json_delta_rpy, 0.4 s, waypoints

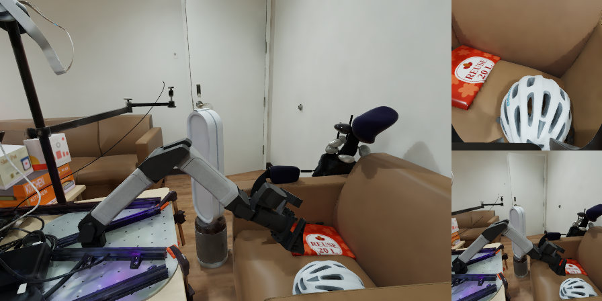R 613 -21 -2, 83 8 -55, 19 -97 14, 59. Camera 351 -575 508, 8 95 -30, 100 -10 -3

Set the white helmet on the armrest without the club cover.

{"arm": {"position": {"x": 53.0, "y": -6.7, "z": -58.0}, "rotation": {"roll": -2.3, "pitch": -1.6, "yaw": 3.8}}}
